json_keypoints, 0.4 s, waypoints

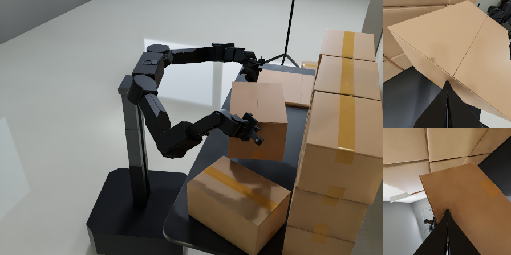R 659 -443 419, 66 62 -43, -43 -16 -89, 0. L 653 -58 409, 27 -75 -61, -82 -51 27, 0. Base. Camera 532 -1747 1297, -9 82 -56, 99 11 0
{"right": {"points": [579.8, -517.7, 470.7, 663.0, -441.7, 428.3, 654.4, -444.9, 410.5]}, "left": {"points": [621.6, 32.1, 481.9, 645.3, -63.1, 411.9, 661.6, -52.9, 406.5]}, "base": [0.0, 0.0, 0.000]}

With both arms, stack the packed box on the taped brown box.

{"right": {"points": [579.7, -517.7, 470.5, 663.0, -441.7, 428.1, 654.4, -444.9, 410.3]}, "base": [-3.1, -17.7, -0.039]}
